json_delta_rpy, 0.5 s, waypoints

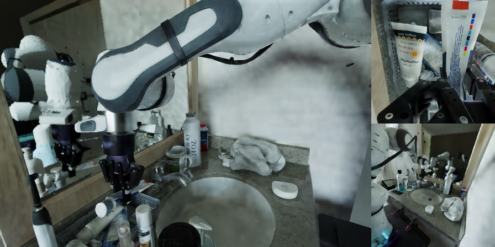R 645 220 126, -4 12 -99, -100 -5 3, 29. Camera 288 454 414, 54 -80 -26, -84 -55 -4

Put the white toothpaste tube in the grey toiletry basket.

{"arm": {"position": {"x": 10.8, "y": 20.3, "z": -52.6}, "rotation": {"roll": -0.3, "pitch": 0.8, "yaw": 0.3}, "grip": 0.00}}
